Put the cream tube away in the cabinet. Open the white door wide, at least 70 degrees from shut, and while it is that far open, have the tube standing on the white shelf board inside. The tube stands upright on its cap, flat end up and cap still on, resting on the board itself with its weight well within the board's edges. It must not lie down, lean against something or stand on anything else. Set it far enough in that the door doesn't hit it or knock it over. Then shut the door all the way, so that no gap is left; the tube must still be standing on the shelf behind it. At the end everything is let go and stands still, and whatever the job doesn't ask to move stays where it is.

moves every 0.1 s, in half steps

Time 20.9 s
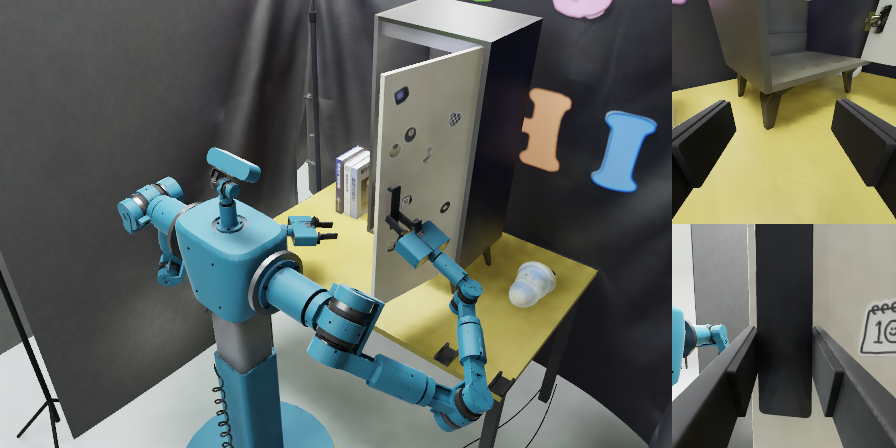C535 R539741613434466567571500570031e584798493 L499823710596515524524500403066e354833686 E500534

R461500546500520500500
R452500563500526500500
R448500577500532500500
R450498588500534500500
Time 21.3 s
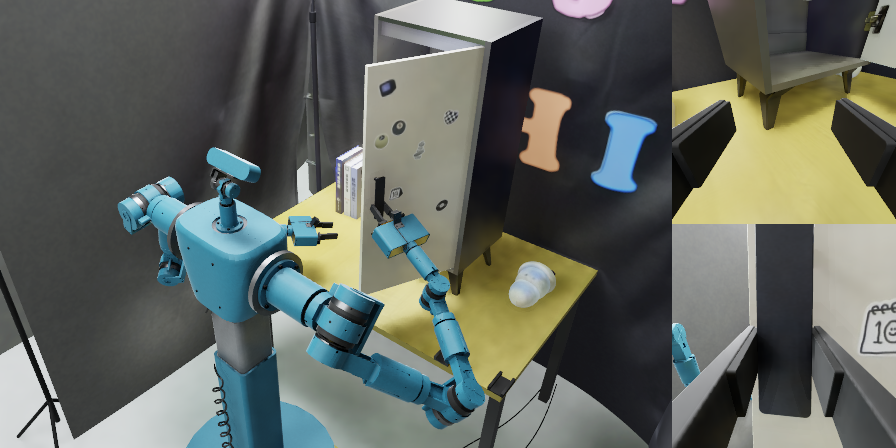C535 R529741628451466580585500553031e580803503 L499823710596515523524500403066e354833686 E500534

R449498595501534499500
R457496601503534500500
R464498603501534501500
R472498606500536500500
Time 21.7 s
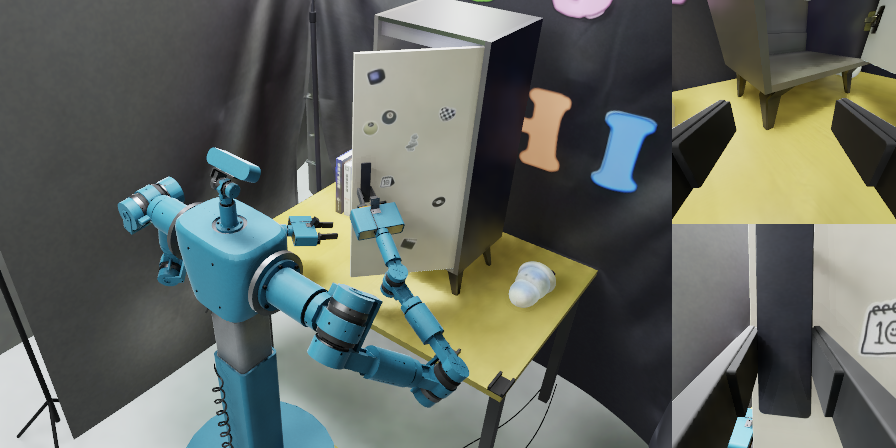C535 R522741647472466590595500530031e576807523 L499823710596515523524500403066e354833686 E500534

R479496608500536500500
R486498610500536500500
R495498610500536500500
R504498609500536500500
